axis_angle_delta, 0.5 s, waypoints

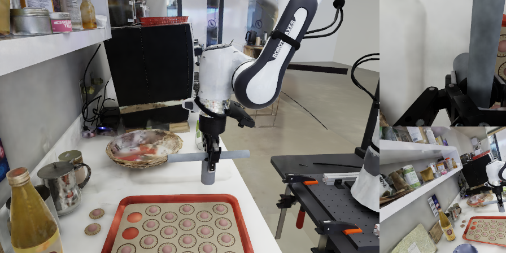R 460 -115 117, 3 -3 -100, -10 99 -4, 44. Camera 559 551 514, -6 -92 -38, -100 6 0

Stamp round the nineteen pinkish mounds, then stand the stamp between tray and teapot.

position: 1.5 -12.7 -0.8; rotation: 0.19 -0.06 -0.98 4.4; gripper: 0.4
